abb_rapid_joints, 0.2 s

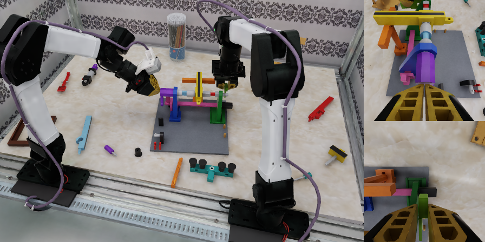R joints 24 113 96 -61 4 14, 391 -135 115, 21 3 -98, 16 -99 1, 11. L joints -17 92 57 -25 43 50, 306 78 126, 12 -76 -64, -99 -16 0, 0. Camera -433 -181 755, 69 17 -70, 23 -97 -1
T_ROB_R: MoveAbsJ [24.2,113.2,96.5,-60.9,3.5,14.1], vmax, fine, tool0;
T_ROB_R: g_MoveTo 11.0;
T_ROB_L: MoveAbsJ [-16.6,91.7,57.1,-24.9,43.4,49.5], vmax, fine, tool0;
T_ROB_L: g_MoveTo 0.0;

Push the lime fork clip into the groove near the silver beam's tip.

T_ROB_R: MoveAbsJ [24.9,109.5,93.4,-58.3,4.7,14.5], vmax, fine, tool0;
T_ROB_R: g_MoveTo 0.0;
